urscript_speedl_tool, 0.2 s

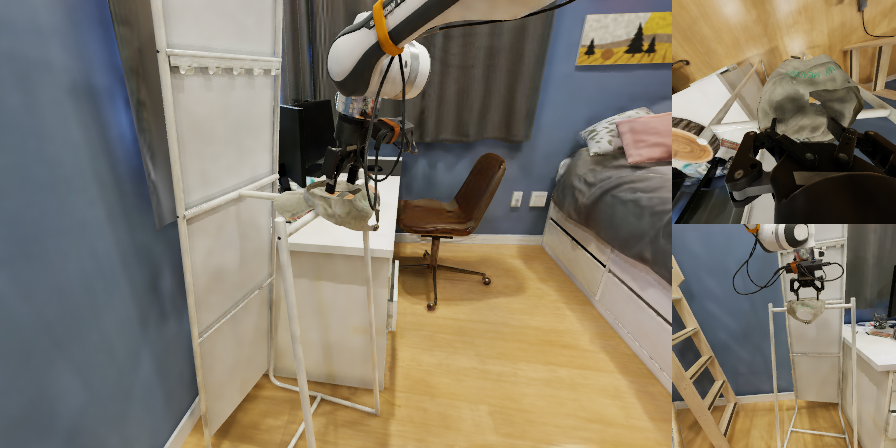R 6 224 745, -21 97 12, -54 -1 -84, 88. Camera 519, -1 39 92, 100 2 0

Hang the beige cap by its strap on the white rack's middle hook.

speedl(in_tool([0.000, 0.001, 0.006, 0.00, 0.00, 0.00]), a=5)
rq_move(0)
